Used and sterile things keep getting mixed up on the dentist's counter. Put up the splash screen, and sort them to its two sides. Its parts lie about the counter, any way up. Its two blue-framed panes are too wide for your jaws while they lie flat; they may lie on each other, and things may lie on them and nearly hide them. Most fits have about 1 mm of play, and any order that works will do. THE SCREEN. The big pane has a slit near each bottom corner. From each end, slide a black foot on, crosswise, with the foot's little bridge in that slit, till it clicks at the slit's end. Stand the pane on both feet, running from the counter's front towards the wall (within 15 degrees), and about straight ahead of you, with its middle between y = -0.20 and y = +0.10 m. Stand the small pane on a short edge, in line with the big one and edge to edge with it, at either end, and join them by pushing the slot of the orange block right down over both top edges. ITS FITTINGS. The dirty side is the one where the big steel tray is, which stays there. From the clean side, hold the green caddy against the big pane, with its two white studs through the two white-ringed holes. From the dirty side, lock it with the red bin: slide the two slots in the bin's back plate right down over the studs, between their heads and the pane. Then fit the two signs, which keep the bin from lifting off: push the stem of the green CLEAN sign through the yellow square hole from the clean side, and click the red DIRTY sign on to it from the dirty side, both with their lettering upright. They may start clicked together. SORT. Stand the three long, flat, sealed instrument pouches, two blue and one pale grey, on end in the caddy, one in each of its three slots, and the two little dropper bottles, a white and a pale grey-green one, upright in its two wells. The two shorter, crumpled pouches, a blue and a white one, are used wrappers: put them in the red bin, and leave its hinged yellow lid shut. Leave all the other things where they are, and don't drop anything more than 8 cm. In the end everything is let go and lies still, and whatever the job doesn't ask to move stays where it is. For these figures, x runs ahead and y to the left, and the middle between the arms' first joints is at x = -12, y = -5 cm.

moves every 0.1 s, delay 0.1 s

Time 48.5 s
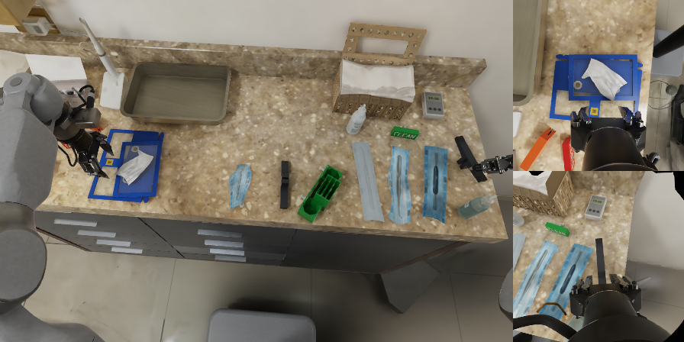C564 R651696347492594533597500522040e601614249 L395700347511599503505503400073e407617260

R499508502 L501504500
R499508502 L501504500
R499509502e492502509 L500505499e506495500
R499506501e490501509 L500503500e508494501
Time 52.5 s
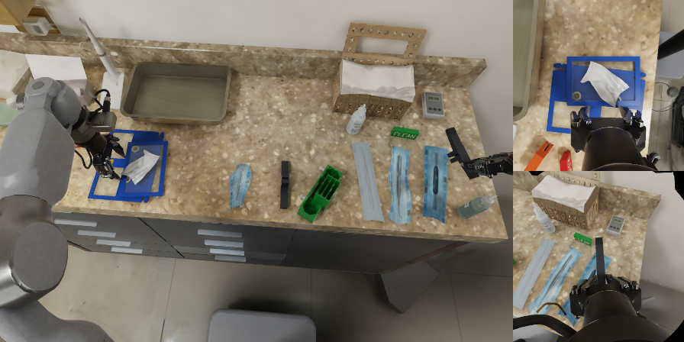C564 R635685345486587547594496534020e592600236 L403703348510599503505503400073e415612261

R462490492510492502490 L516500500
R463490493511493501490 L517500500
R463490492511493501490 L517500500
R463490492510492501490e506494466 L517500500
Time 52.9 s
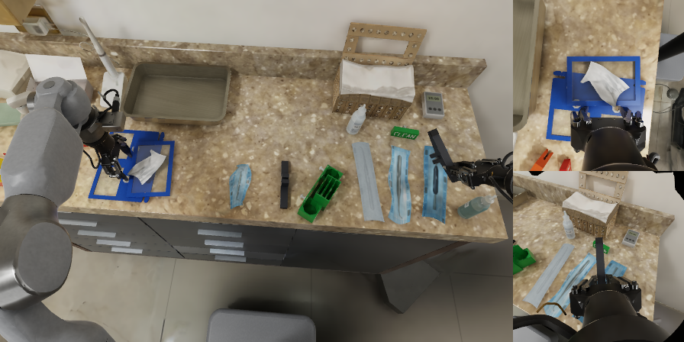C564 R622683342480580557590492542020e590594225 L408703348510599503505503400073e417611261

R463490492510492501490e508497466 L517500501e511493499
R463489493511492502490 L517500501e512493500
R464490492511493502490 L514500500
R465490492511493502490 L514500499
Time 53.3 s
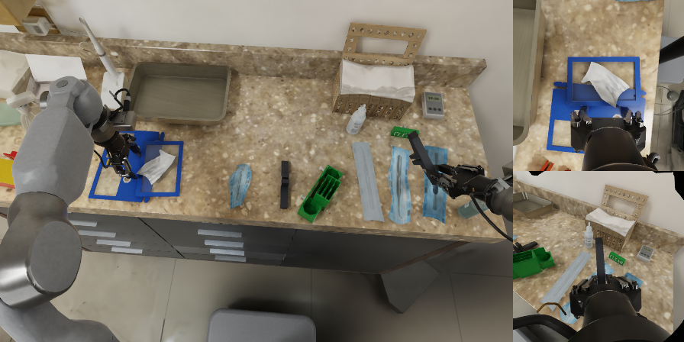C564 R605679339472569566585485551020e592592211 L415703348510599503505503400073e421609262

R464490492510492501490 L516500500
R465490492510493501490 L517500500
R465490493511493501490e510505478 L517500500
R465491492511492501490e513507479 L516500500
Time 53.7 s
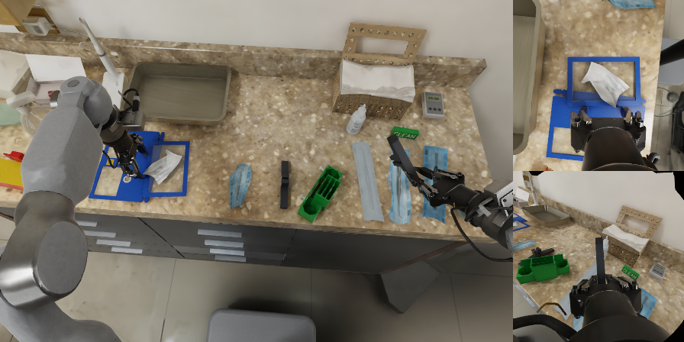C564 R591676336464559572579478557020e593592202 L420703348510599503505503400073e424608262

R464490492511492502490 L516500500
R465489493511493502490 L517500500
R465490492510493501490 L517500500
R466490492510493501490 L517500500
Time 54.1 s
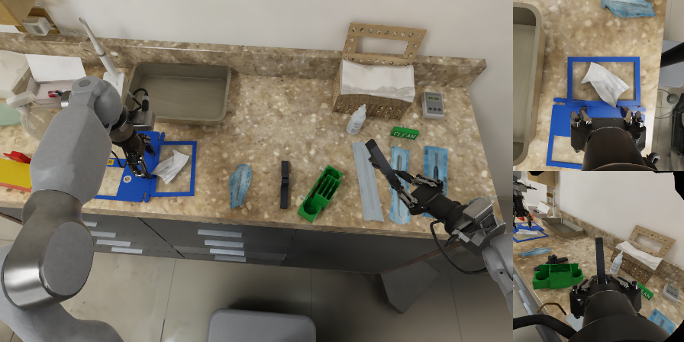C564 R576673333455547576573470562020e597595196 L425703348510599503505503400073e426607262

R466490492511492501490e512508492 L509497500
R466490492511492502490e515510493 L503495500
R465489493511493502490 L498493500
R466490493510493501490 L490489494502501500500
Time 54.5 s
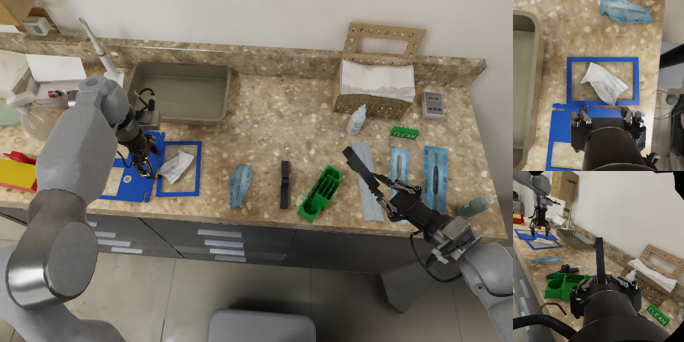C564 R561669329446535577566461564020e602598193 L428703348510599503505502400073e427606261

R465491492510492501490e522516497 L482487488502502500500
R466491493510493501490e531523497 L478486484501502500500
R466488493511493502490 L477487481500503500500
R466489492511493502490 L475486479500504500500
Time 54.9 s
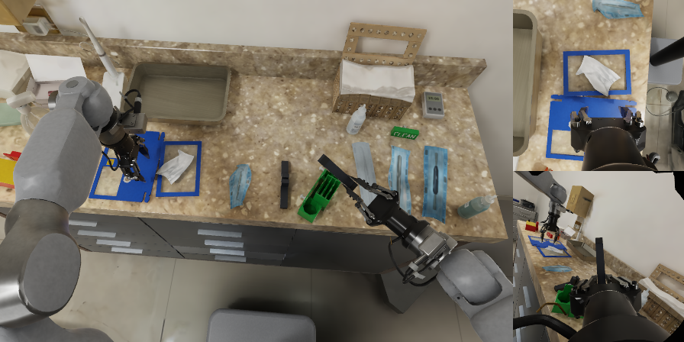C564 R547666326437523574559452565020e610603193 L421698343510599504501504400073e423604256

R468492492510493502490e528525508 L474486478500503499500
R472499493509493501490e536534510 L474486478500503499500
R477501496509494502490 L473487478500503500500
R481505497507495501490 L476487480500503500500
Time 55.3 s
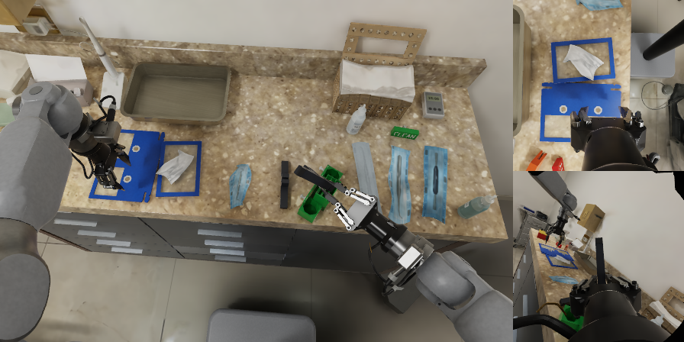C564 R534665322429512570553443563020e619613197 L410693335511599503496503400073e418601249

R488503499504497501490e522528509 L485491486e499494488
R496508501503498501490e527536506 L494496494e506494495
R500511502504498502490 L499499499
R502513503
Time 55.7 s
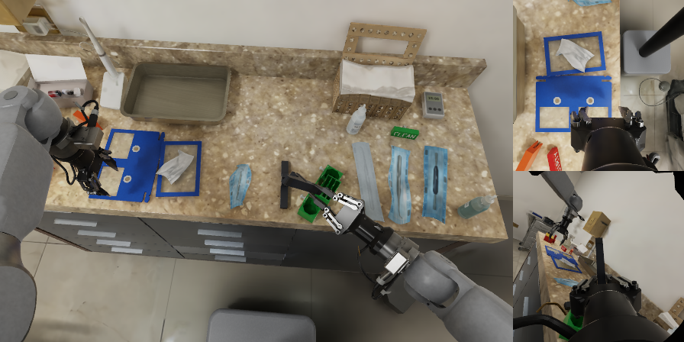C564 R528669320425507566550439562020e627623202 L405691330511599502494503400073e417600245

R503510504502500500490e513523504
R502507504e515526502
R504505505502500501490 Le509496501
R503504504 Le510496501
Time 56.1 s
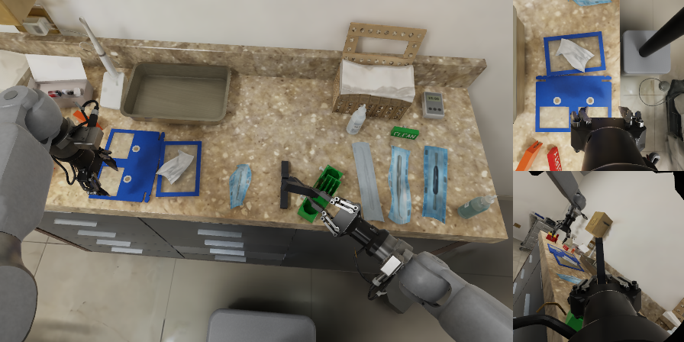C564 R528673320424506565549438562020e632630204 L405691330511599502494503400073e417600245

R504505504 L498500499
R503504503502500501490e508518501
R503503504e509521500
R505501505
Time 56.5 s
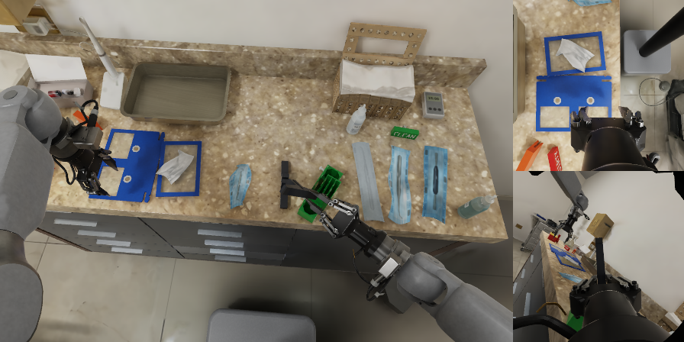C564 R527676320423504564548437561020e634635205 L405690330511599503494503400073e419599245

R504498504 Le507497501
R504498504 Le507497501
R504499504
R504499504
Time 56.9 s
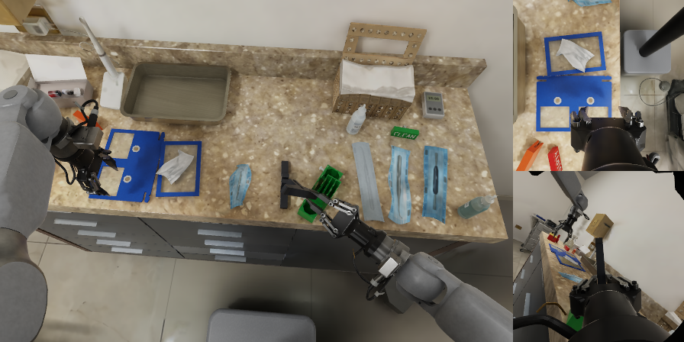C564 R528677320423503564549438561020e635637205 L405690330511599503494503400073e420598246

R502499503
R501499502
hold
hold
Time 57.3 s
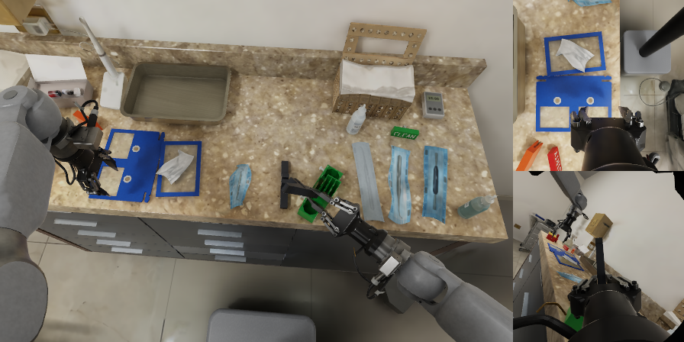C564 R528676321424503565549437561020e635638206 L405690330511599503494503400073e421598246

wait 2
L501510500
L502518499
L502520497
L501515498
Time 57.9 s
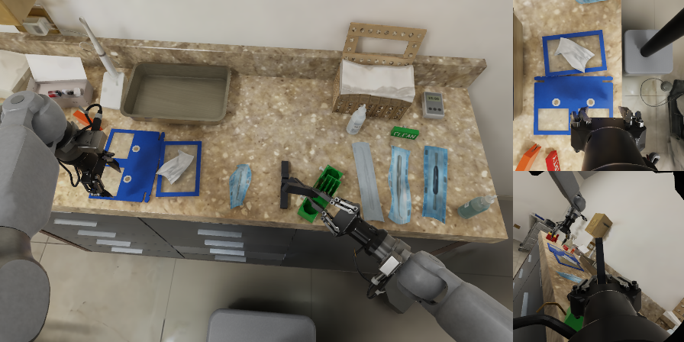C564 R528676321424503565549437560020e635638206 L405694331511599503494504400073e421599246

L500511498
L500509498
L500508499
L500508499e506499503
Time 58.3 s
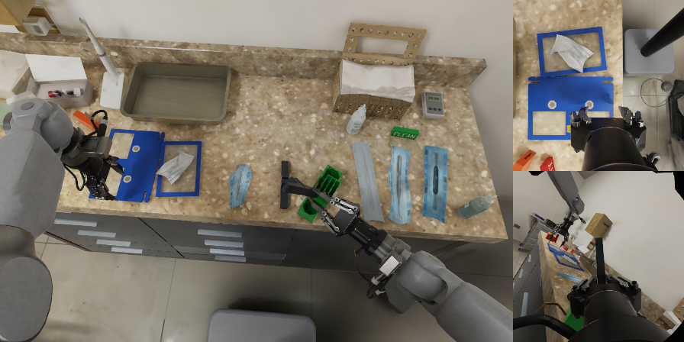C564 R528676321424503565549437560020e635638206 L406699330511599503494504400073e421599247

L499508499e506499503
L499508499
L500506499
L500503499
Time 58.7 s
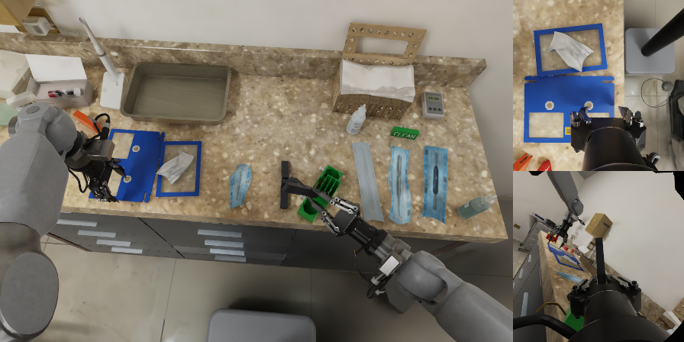C564 R528676321424503565549437560020e635638206 L406702330511599503494503400073e422599248

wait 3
L499502500
L500503500
L500504500
L500504500
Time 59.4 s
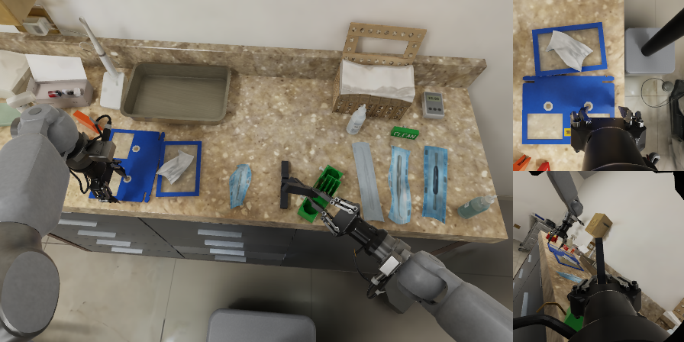C564 R528676321424503565549437560020e635637206 L406703330511599503494503400073e422599249

L500504500
L500504499
L500504499
L500505499
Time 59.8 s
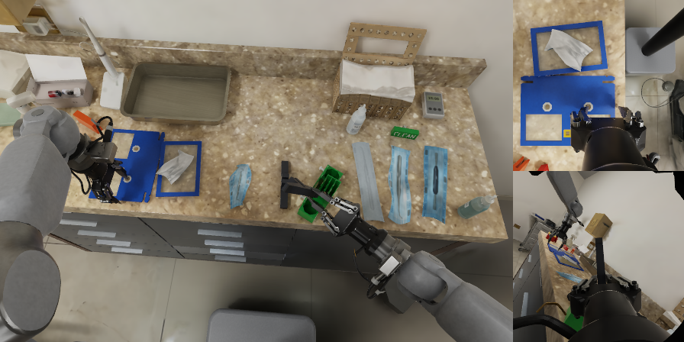C564 R528676321424503565549437560020e635637206 L406704330511599503494503400073e422600249

L500505500
L500500500
hold
L500500500
L500499500
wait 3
L501499500500500500490
L501499500500500500490
L501499500500500500460
L500499500500500500460
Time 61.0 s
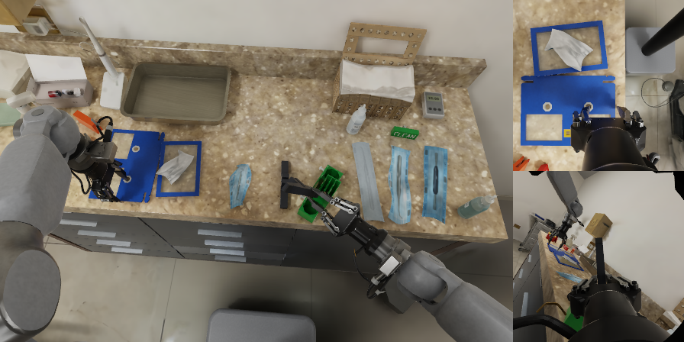C564 R528676321424503565549437560020e635637206 L406704330511599503494503400062e422600249

L500500500500500500460
L500500500500500500460
L500500500500500500460
hold
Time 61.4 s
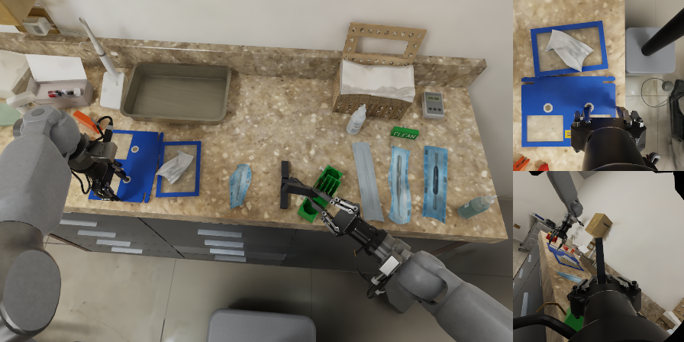C564 R528676321424503565549437560020e635637206 L406704330511599503494503400059e422600249

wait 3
R485500500 L496498500
R470500501 L491497500
R470501497 L490497501
R470502497e492493524 L493485502
R467500500e489491530 L497472502
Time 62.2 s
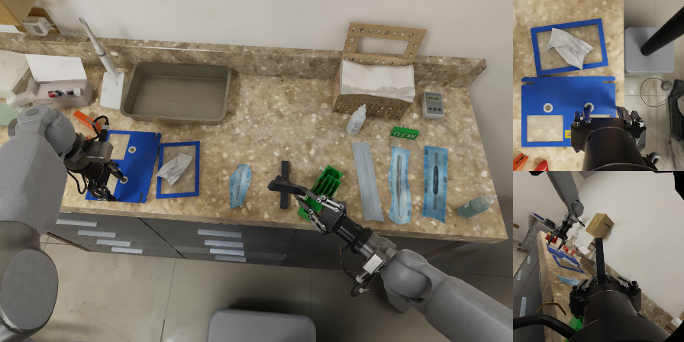C564 R520676323425503566550437560020e632633214 L404703329511599501494502400059e421600249

R471500497 L499473505
R486502496 L509472507504502499490
R497502498 L518470505504504497490
R499500498 L516475505504504497490
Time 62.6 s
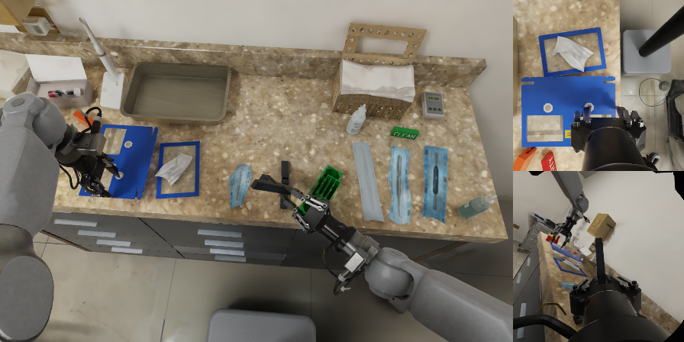C564 R512676323424503565549437560020e629631222 L406694330512599502493503400059e422599247

R499500498 L520480506504504497490
R499500498 L527481506504505496490
L533478507505507495490
L523484505504505497490
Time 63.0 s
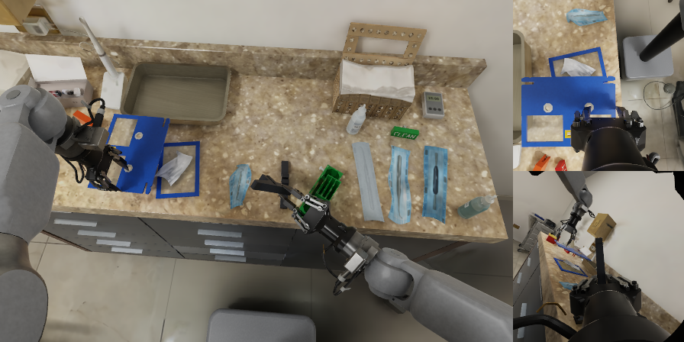C564 R511676323424503565549437560020e629631222 L415686331518598506487508401059e422596243

L523485504504504497490
L528482504505505496490
L534478506505507495490
L523484505504505496490
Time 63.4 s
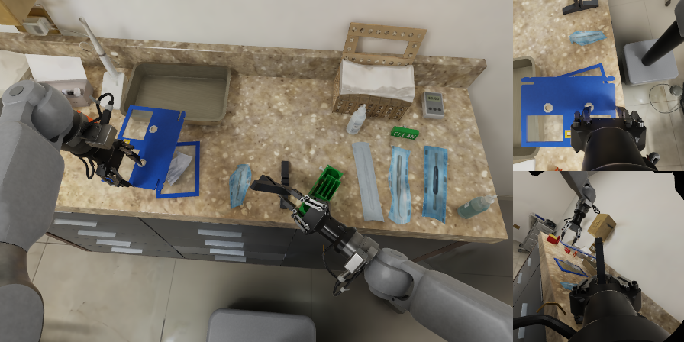C564 R511676322424503565549437560020e629631222 L425681332524597509481514403059e423595240

L522484505504504497490
L528481505505505496490
L535478506505507495490
L523484504504505496490
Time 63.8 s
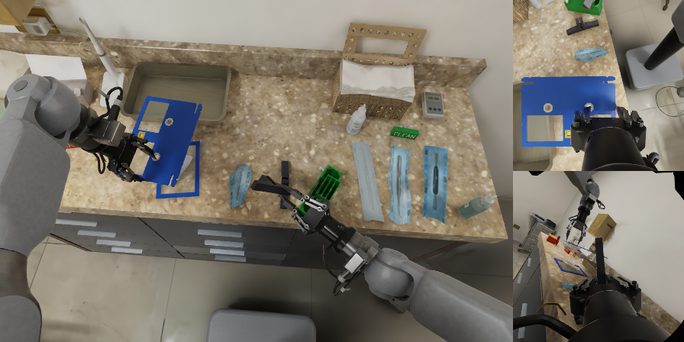C564 R511676322424503565549437560020e629631222 L434676333529595511476519405059e424594238

L522484504504504497490
L528480505505505496490
L535477506506506495490
L523483505504504496490
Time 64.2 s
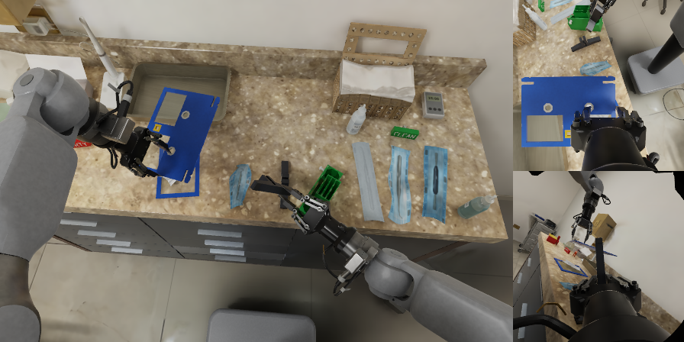C564 R511676322424503565549437560020e629631222 L446669334536592514470525408059e424593236

L522484504504505496490e494502499
L527481505505506496490e494502499
L534478506505506495490
L524483505504504496490
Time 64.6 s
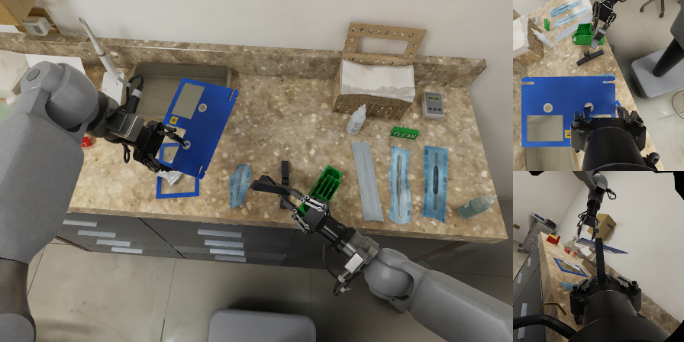C564 R511676322424503565549437560020e629631222 L456663335542589515465531412059e423593236

L523484505504504496490
L528481506505505495490
L534477507506506495490
L522484505504504497490e496503503
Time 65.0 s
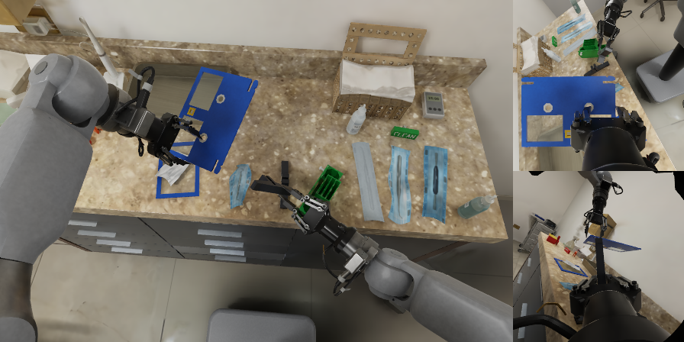C564 R511676322424503565549437560020e629631222 L466657336549586516461538416059e423593236

L523484504504505496490e494504505
L528481505504506495490
L534478506505506494490
L523484505504504496490
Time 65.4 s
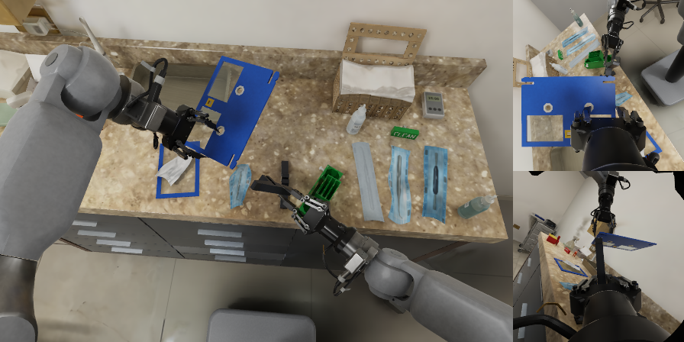C564 R511676322424503565549437560020e629631222 L477651337555582516458544421059e423594238

L523484504504504496490
L529481505505505496490
L535477505505506495490e498505511
L524483504504505496490e494506509
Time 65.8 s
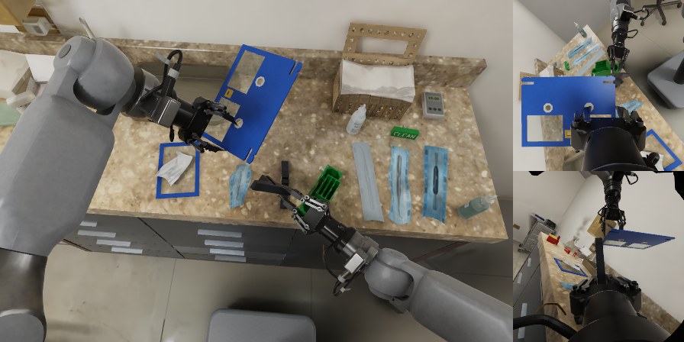C564 R511676322424503565549437560020e629631222 L485646338559579517456549425059e425594239

L524485504504505495490
L529485506505506494490
L530485505505506495490
L524501504504505496490
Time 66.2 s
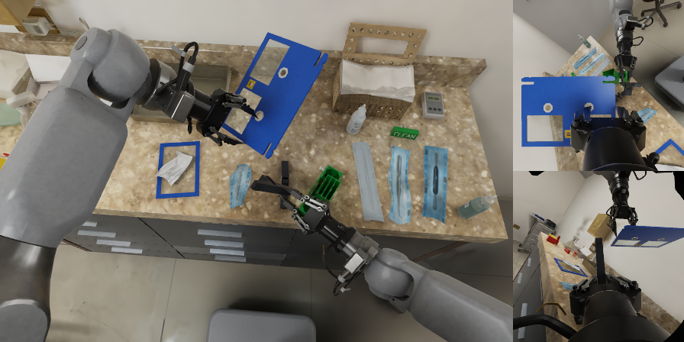C564 R511676322424503565549437560020e629631222 L497641340566574515453556432059e424596244

L522514504504504495490e490508508
L512529501502503497490e483511508
L506533497500503498490
L503532498500502498490
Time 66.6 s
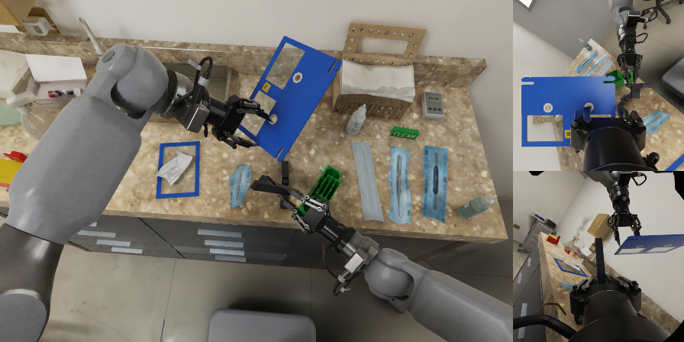C564 R511676322424503565549437560020e629631222 L503647341570570516452561437059e422598246

L502521499
L500518499e484510505
L501516501502501499490e482512506
L503515499
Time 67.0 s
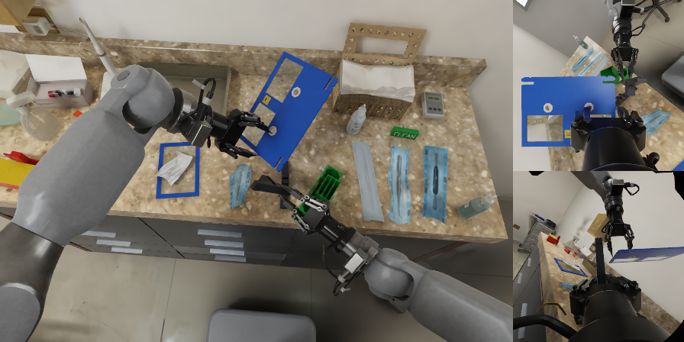C564 R511676322424503565549437560020e629631222 L504658341570570515452562438059e418601248

L503512498
L502508500
L500507501e488510505
L500506501e486512506
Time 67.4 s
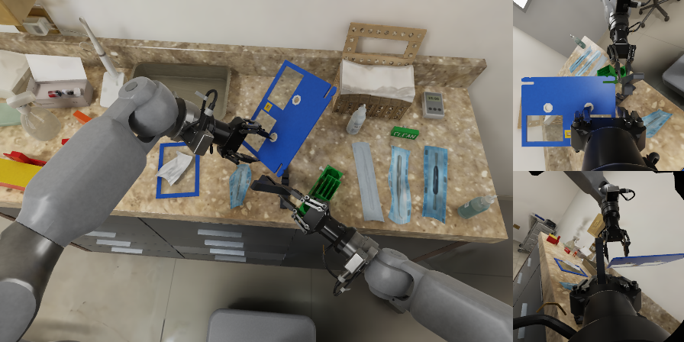C564 R511676322424503565549437560020e629631222 L504664341571569514452562439059e415603249

L502503500
L503503500
L502504501501501498490
L501502501
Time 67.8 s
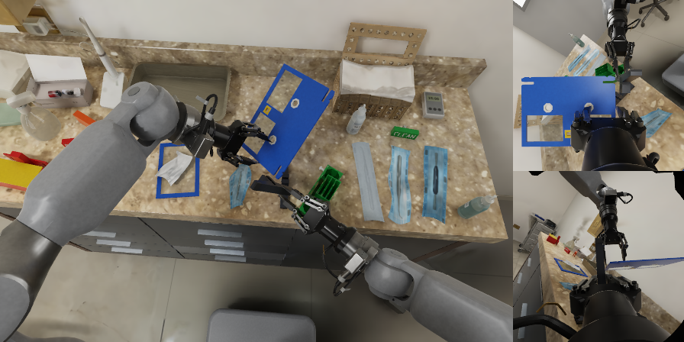C564 R511676322424503565549437560020e629631222 L504667341571569514452563439059e412606251

hold
L501498501e495504501
L501497501e495504501
L501498500
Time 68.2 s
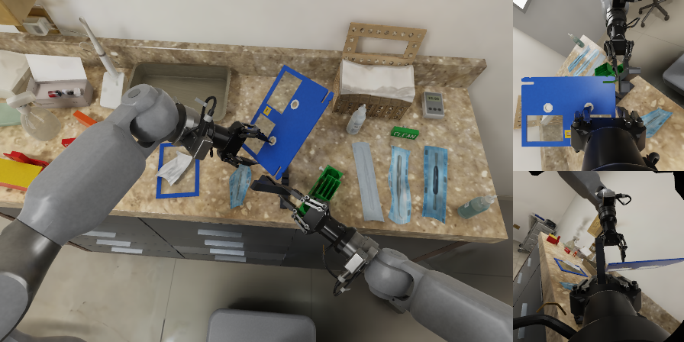C564 R511676322424503565549437560020e629631222 L504668341572568514452563439059e411607252

hold
hold
R502499501500499499490
R504497502
R506494506
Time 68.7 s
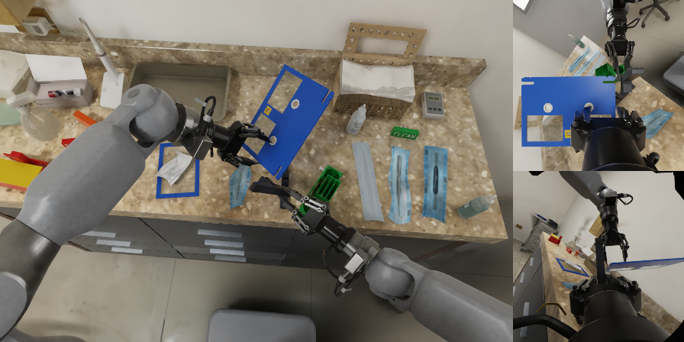C564 R511676322423504564548437561020e629631221 L504667341572568514452564439059e410608252

R505494506
R504495505
R504495505
R505495506
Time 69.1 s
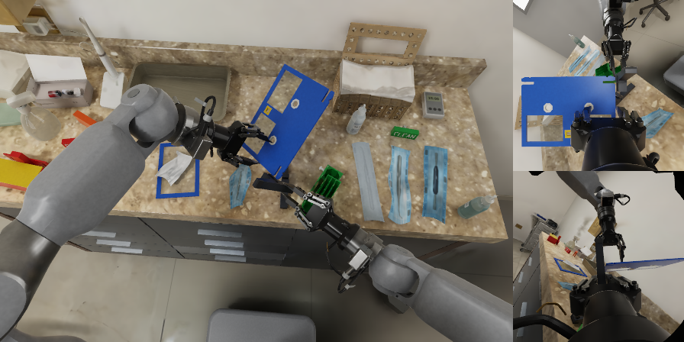C564 R513674323423504564548437561020e630631220 L504667341572568514452564439059e410608252

R504496505
R504496505
R504495506
R505495506
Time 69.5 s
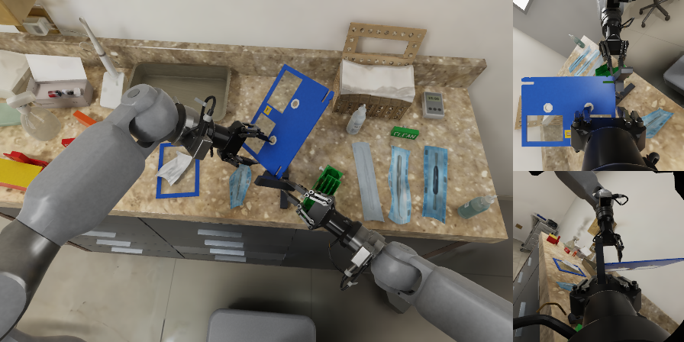C564 R514673325423504564547437561020e630631219 L504667341572568514452564439059e410608252

R505495506
R505495506
R504495505
R505495506
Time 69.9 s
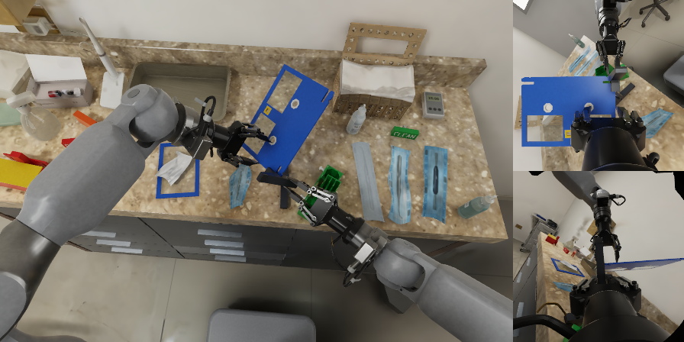C564 R515672326423504564547437561020e630630219 L504667341572568514452564439059e410608252

R505495507
R505494507
R505494507
R506494507
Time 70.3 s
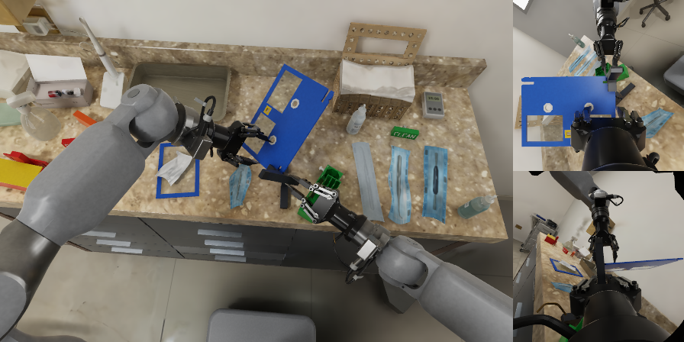C564 R516670327423504564547437561020e630630218 L504667341572568514452564439059e410608252

R505495506
R503496505
R502498503
R501499502
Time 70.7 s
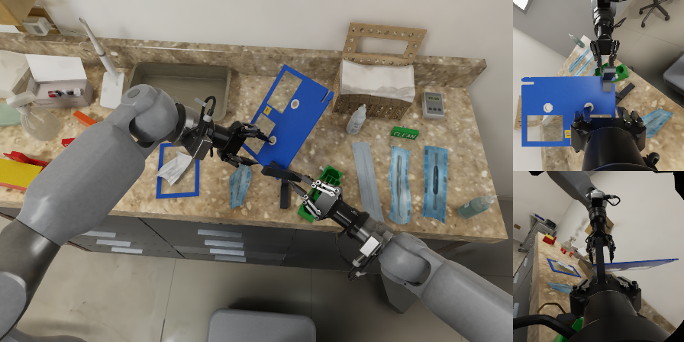C564 R517669329423504564548437561020e630630218 L504667341572568514452563439059e410608252

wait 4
R501500501500500500518
R501500501500500500518
R500500500500500500515
R499501498500499500505
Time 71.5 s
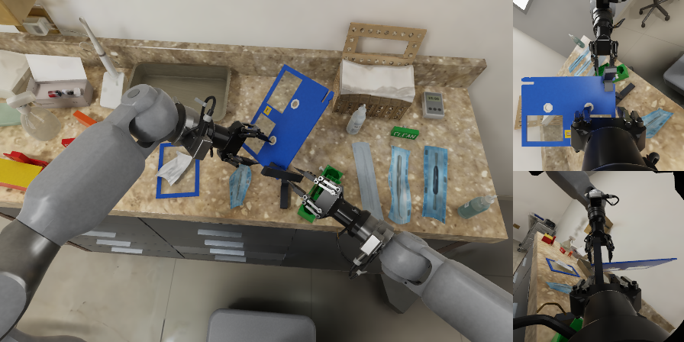C564 R518669329424504564548437561032e630630218 L504667341572568514452564439059e410608252

R499501498
hold
hold
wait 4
R511499491 L493493501506503505490
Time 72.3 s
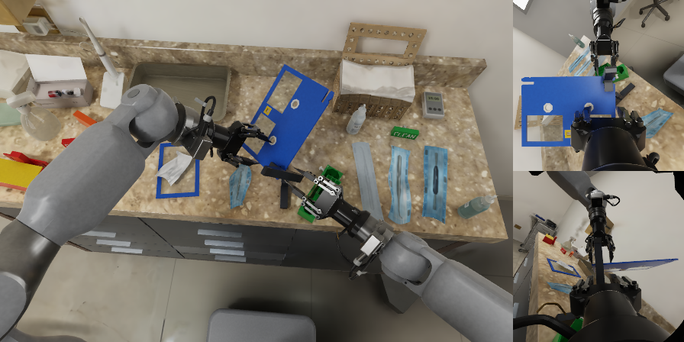C564 R517669329423504564548437561036e631631217 L504667341572568514452564439059e410607251

R522499482 L486486502512506510490
R521499485498500498500 L483479503515507511490
R514498490495499496500 L483480504515506510490e492499490
R507496498492498494500 L483485504514506510490e488504492
